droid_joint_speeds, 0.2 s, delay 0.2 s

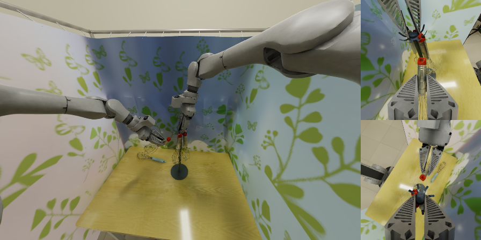R joints 74 -9 -135 -68 65 -10 69, 555 17 412, -7 23 -97, 92 38 2, 26. L joints -73 62 144 -101 -52 -2 -42, 542 136 325, 17 -62 -77, -98 0 -21, 25. Base. Camera 48 23 775, 87 0 -50, 0 -100 0

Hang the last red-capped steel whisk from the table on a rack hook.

[0.00, 0.00, 0.00, 0.00, 0.00, 0.00, 0.00, 0.83, -0.09, 0.04, 0.10, -0.01, -0.03, -0.06, 0.04, 0.87, 0.000, 0.000, 0.00]
